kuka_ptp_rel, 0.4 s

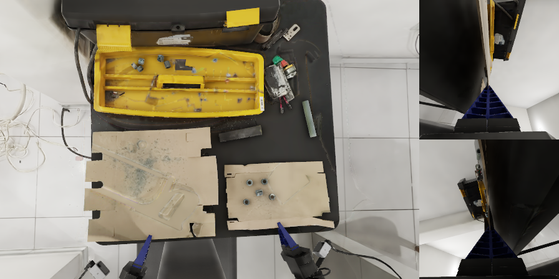R joints 12 -18 -27 -13 -130 102 -153, 99 -285 37, 92 36 -15, -19 9 -98, 2. L joints 42 19 -39 -73 7 -63 11, 83 97 82, 93 -33 -14, 15 1 99, 2. Camera 304 5 851, 6 -9 -99, 0 -100 9

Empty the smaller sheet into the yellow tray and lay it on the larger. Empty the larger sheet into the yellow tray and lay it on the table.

R: PTP_REL {A1 -0.95, A2 0.37, A3 -0.50, A4 -0.01, A5 -0.77, A6 2.03, A7 -0.15}
R: GRIP(0.0)
L: PTP_REL {A1 -3.76, A2 -1.59, A3 -2.44, A4 9.07, A5 4.14, A6 -0.97, A7 -0.07}
L: GRIP(14.8)
